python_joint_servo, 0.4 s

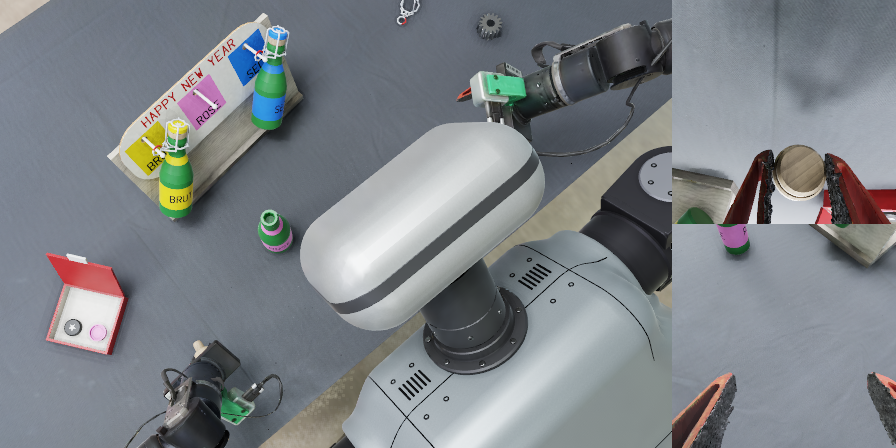R joints 14 80 -23 -35 -30 14, 243 -270 197, 41 58 -70, 81 -59 -1, 68. L joints 6 112 -26 75 78 83, 251 256 58, 43 -15 -89, -6 98 -19, 26. Camera 90 121 1064, 18 -15 -97, -64 -76 0
right.servo_j([0.242, 1.401, -0.408, -0.610, -0.527, 0.239])
right.gripper.move(0.068)
left.servo_j([0.102, 1.954, -0.450, 1.304, 1.361, 1.452])
left.gripper.move(0.026)

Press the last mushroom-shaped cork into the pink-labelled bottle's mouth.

left.servo_j([-0.296, 2.107, -0.656, 0.569, 1.203, 1.303])
left.gripper.move(0.000)
